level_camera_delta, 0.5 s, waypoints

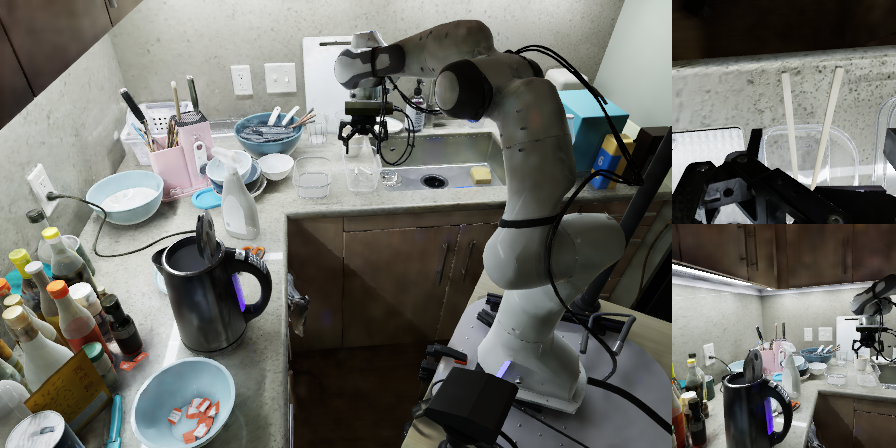R 81 669 1189, 0 98 -17, -100 0 0, 88. Camera 984, 0 62 78, 100 0 0

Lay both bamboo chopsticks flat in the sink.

R501562492500497500487
